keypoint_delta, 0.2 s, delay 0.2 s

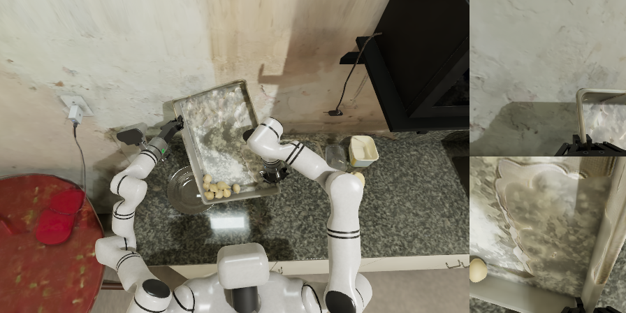R 136 875 396, 19 98 5, 95 -20 24, 8. L -206 787 600, 28 30 91, 87 -47 -12, 8. Camera 1071, -1 87 49, 100 1 0

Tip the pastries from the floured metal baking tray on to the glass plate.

R446491515537489543520486539 L444525501486456513502452512
